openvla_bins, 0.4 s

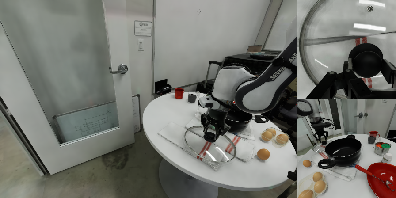R 316 183 603, -2 90 43, 59 36 -72, 46. Camera 516, 1 -89 -46

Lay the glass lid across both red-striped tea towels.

128 138 133 128 128 127 17
